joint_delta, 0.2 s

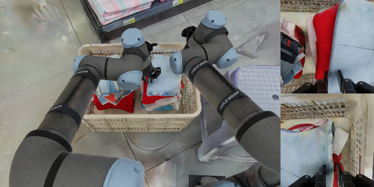R joints -70 -104 -103 -59 101 18, 558 -128 342, -2 20 -98, 4 -98 -21, 24. L joints -94 -96 -113 -60 78 -7, 479 23 342, 1 -21 -98, 3 -98 21, 23. Camera 56 42 1164, 40 2 -92, 3 -100 -1

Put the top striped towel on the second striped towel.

R497497504498500497504 L504502497499497500499
